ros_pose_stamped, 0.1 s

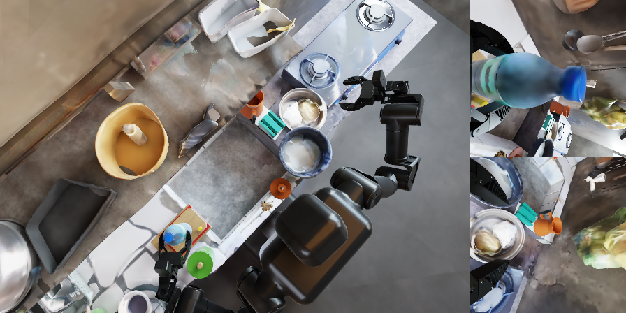R 262 -545 411, 70 40 -59, 48 -88 -3, 94. L 344 321 365, 58 -69 -43, -75 -66 3, 74. Camera 245 97 1472, 13 -13 -98, -71 -70 0
right_pose: {position: {x: 0.2619, y: -0.5448, z: 0.4108}, orientation: {x: -0.865, y: -0.213, z: -0.437, w: 0.124}}
right_gripper: {position: 0.0944}
left_pose: {position: {x: 0.3445, y: 0.3208, z: 0.3647}, orientation: {x: 0.773, y: -0.343, z: 0.480, w: 0.233}}
left_gripper: {position: 0.0743}

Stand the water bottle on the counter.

left_pose: {position: {x: 0.3608, y: 0.3401, z: 0.4168}, orientation: {x: 0.777, y: -0.331, z: 0.493, w: 0.209}}
left_gripper: {position: 0.0333}
